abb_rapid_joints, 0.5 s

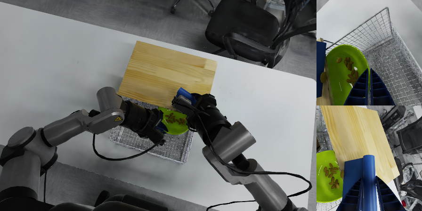R joints -41 -44 30 -121 142 -73 70, 476 -75 275, 61 38 -70, 80 -30 52, 26. L joints -39 38 -38 -100 -109 -65 -15, 364 -7 160, 6 -64 -77, -86 36 -36, 3. Camera 185 -32 1054, 29 8 -95, 27 -96 0
T_ROB_R: MoveAbsJ [-40.5,-44.5,29.9,-121.1,142.0,-73.4,69.9], vmax, fine, tool0;
T_ROB_R: g_MoveTo 26.2;
T_ROB_L: MoveAbsJ [-38.6,38.4,-37.9,-100.1,-108.9,-65.1,-15.2], vmax, fine, tool0;
T_ROB_L: g_MoveTo 3.4;

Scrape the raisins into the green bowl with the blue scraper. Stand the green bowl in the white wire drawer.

T_ROB_R: MoveAbsJ [-43.4,-53.9,27.3,-124.0,125.9,-72.1,66.6], vmax, fine, tool0;
T_ROB_R: g_MoveTo 0.0;
T_ROB_L: g_MoveTo 0.0;
